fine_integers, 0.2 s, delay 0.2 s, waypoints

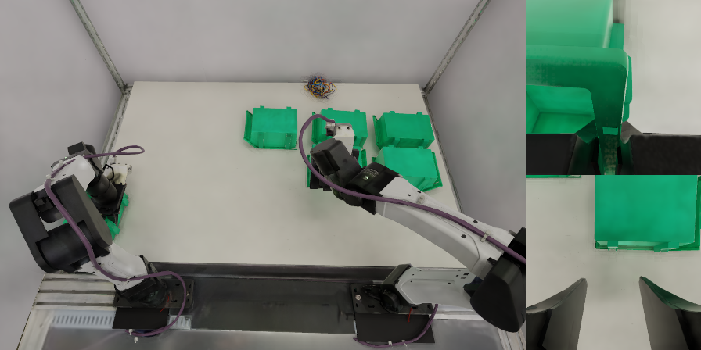R 282 -142 154, 73 -1 -68, -1 -100 0, 59. L 193 452 34, 3 7 -100, -6 -100 -7, 6. Camera -115 16 851, 49 2 -87, 2 -100 -1
28172,-14162,15423,28730,-58,12561,5889,19343,45152,3409,-30718,914,-357,568

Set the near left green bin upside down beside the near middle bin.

28169,-14155,15421,28735,-121,12531,5990,18459,44720,6966,-30910,911,157,0
